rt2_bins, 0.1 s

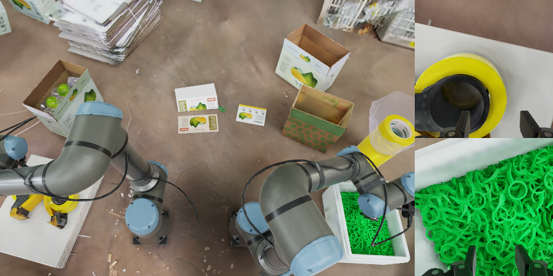R 61 -640 136, 1 1 -100, -94 33 0, 45. L 176 710 162, 0 0 -100, 100 -1 0, 54. Camera -231 -43 1269, 46 1 -89, 1 -100 -1

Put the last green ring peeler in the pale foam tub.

0 128 128 132 128 128 128 122 128 128 128 128 128 128 99
